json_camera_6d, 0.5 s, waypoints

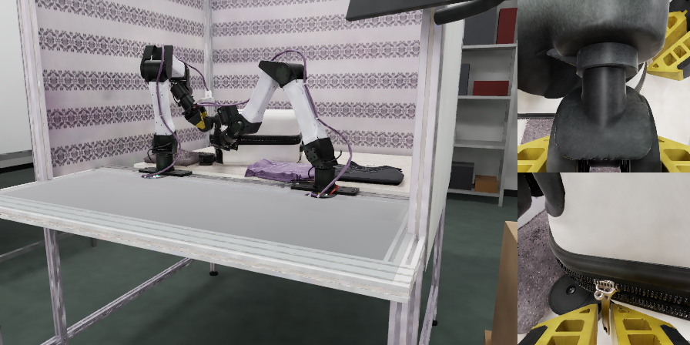R -150 -106 1662, -34 19 92, 93 23 30, 6. L -221 -190 1712, 58 81 8, -16 22 -96, 43. Camera 312, 0 -98 -20
{"right": {"position": [-0.150, -0.106, 1.662], "rotation": [0.150, -0.954, 0.258, 0.927, 0.227, 0.300], "gripper": 0.006}, "left": {"position": [-0.221, -0.190, 1.712], "rotation": [0.795, -0.550, -0.255, -0.159, 0.216, -0.963], "gripper": 0.043}}

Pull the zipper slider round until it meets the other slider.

{"right": {"position": [-0.094, -0.103, 1.652], "rotation": [0.078, -0.952, 0.296, 0.933, 0.175, 0.315], "gripper": 0.000}, "left": {"position": [-0.235, -0.191, 1.703], "rotation": [0.832, -0.491, -0.257, -0.187, 0.189, -0.964], "gripper": 0.000}}
